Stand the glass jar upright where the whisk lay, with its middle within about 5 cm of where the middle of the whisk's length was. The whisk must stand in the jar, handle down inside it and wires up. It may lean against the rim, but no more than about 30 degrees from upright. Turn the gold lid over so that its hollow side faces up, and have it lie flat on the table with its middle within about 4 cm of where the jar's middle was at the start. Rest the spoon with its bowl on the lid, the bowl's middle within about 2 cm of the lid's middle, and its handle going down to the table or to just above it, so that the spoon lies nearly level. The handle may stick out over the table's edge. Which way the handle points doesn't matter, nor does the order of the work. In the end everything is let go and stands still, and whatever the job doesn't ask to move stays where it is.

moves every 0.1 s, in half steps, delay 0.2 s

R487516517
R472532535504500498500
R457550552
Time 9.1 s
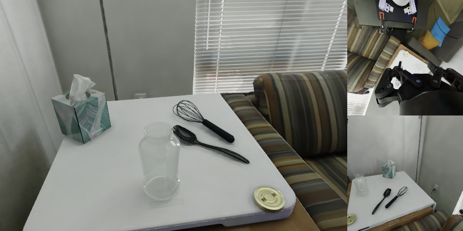C530 R582509342479596482429472435087e661417258

R447560561504498496500
R441562567504498496500
R449546558
R449542562504498498500
R445542565504498498500
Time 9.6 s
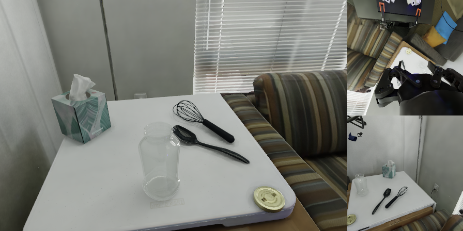C530 R576519349481597485428476435087e654415266

R440546571506498498500
R447540557
R447544559
R443546563504496498500
R438550571506498498500
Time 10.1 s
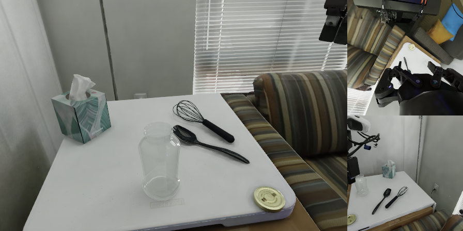C530 R569527359483598488427479435087e642413277

R447542561
R445546561504498498500
R443548565
R438552571506496498500
R447544561
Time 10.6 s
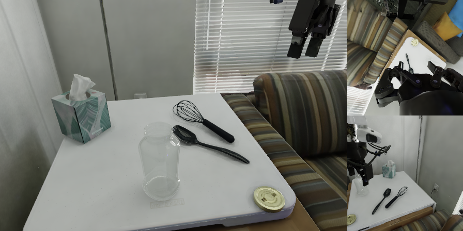C530 R562536368485598491427483434087e630415287

R445546563
R441548565506498500500
R438552573506498500500
R447544561
R445548561506498500500
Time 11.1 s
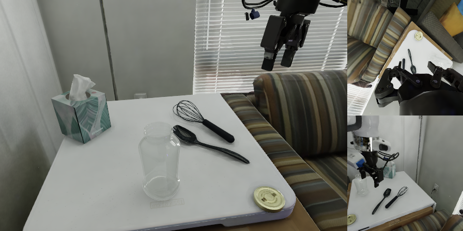C530 R554545378487599493427486433087e619420296

R441550565506498498500
R436554571506498498500
R445544561
R443548565506500500500
R441550567506500500500
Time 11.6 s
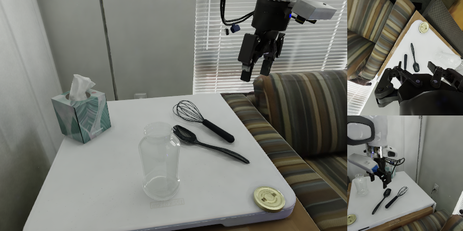C530 R547554387490599496427490432087e609427305

R436554573506500500500
R445544561
R443548565506502500500
R441550569506504500500
R436554575508504498500
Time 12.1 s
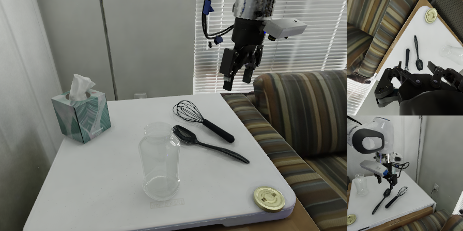C530 R540564396491600499428493431087e600436313

R445544563506504500500
R445548565506504498500
R445546565506504498500
R447544563506504498500
R453540558506502498500
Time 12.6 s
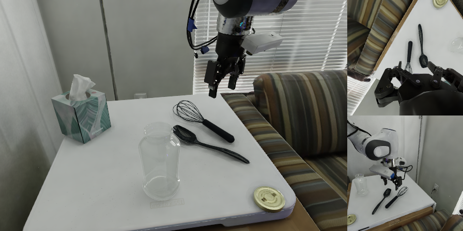C530 R532573406492600502428496431087e593447319

R464532548
R470524543
R474516539
R478512535
R482510531500504496500
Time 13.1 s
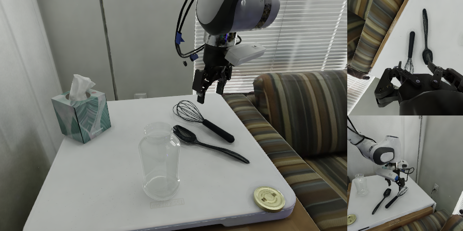C530 R525580412492600505428498430087e588457323

R487510529
R487508527
R489508527
R491508528502502496500
R493504524
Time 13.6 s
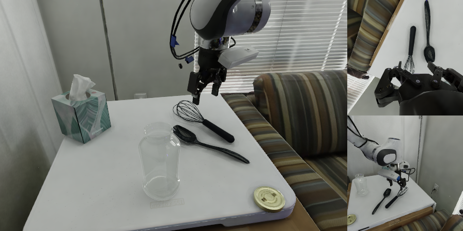C530 R522582416493600505428499431087e587462325

R497500518
R499498514
R499494514
R501494512
R501494512
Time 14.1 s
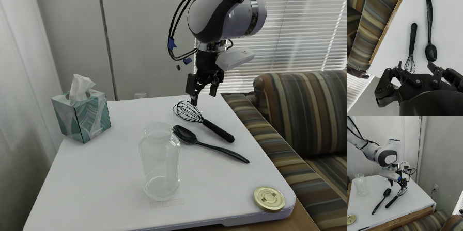C530 R521584417493600506428499430087e586465326

R502496510
R502498508
R500500504
hold
hold
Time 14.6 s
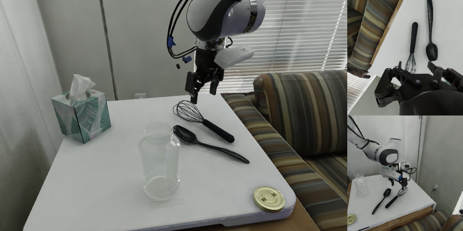C530 R521583419494600506427500431087e586465327

hold
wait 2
R492514508500502500500
R483530517500504500500
R472552533500508500500
R466570544500508500500
